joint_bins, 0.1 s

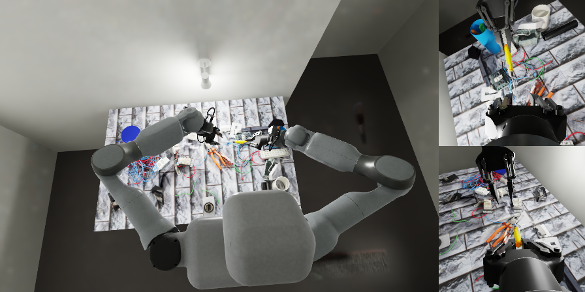R joints 53 28 -109 110 73 -16 -22, 466 -110 227, 25 62 -74, 93 -36 1, 16. L joints 143 55 -99 -92 -33 16 52, 481 17 232, -1 -44 -90, -90 40 -19, 38. Camera 53 41 1354, 33 -1 -94, -7 -100 -1

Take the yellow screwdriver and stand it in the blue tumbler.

139 134 126 118 114 123 103 0 125 126 135 130 138 119 135 110
